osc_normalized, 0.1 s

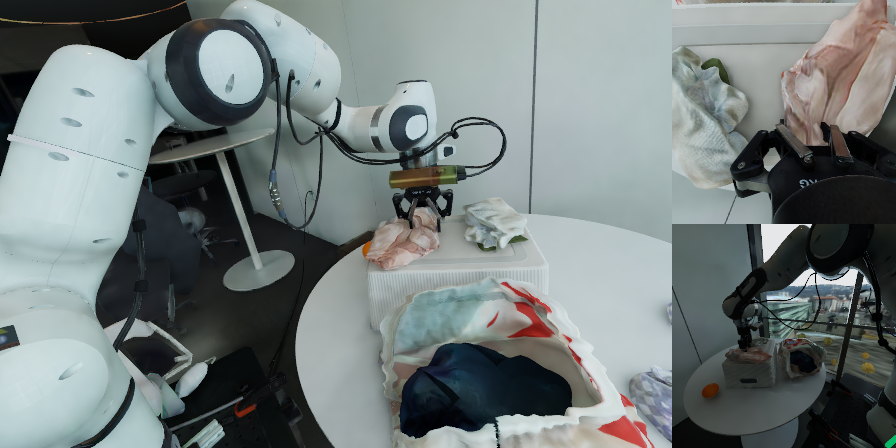R 676 203 173, -1 0 -100, -71 71 0, 62. Camera 188 -392 556, 36 85 -40, 87 -46 -20

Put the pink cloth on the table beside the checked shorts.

[0.006, -0.012, 0.126, 0.000, 0.000, -0.022, 0.51]
